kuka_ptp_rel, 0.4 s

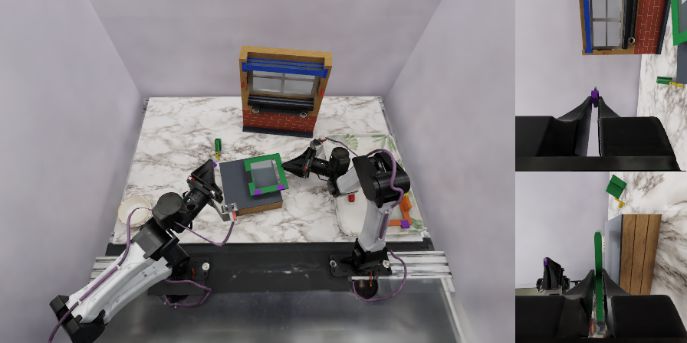R joints 12 115 36 72 -54 81, 339 -70 105, 40 92 -7, 3 -9 -100, 10. L joints -44 24 25 -2 -8 90, 232 170 286, 82 -58 -2, -1 1 -100, 9. Camera -167 47 949, 50 -1 -87, -2 -100 0

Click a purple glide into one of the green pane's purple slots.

R: PTP_REL {A1 0.04, A2 0.84, A3 -0.12, A4 1.02, A5 0.04, A6 0.01}
R: GRIP(0.0)
L: PTP_REL {A1 0.00, A2 0.00, A3 0.07, A4 0.00, A5 0.00, A6 0.00}
L: GRIP(0.0)
